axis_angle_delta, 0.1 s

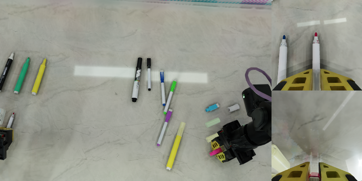R 255 -221 18, -19 38 -91, -90 -43 0, 10. L 286 376 14, 58 -9 -81, -14 -99 1, 8. Camera 149 3 755, 35 1 -94, 4 -100 0

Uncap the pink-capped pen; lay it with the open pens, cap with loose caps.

right position: 0.0 0.0 -0.1; rotation: -0.40 0.83 -0.39 0.3; gripper: 0.0
left position: 0.2 0.1 0.1; rotation: 0.27 -0.92 -0.28 0.5; gripper: 0.0
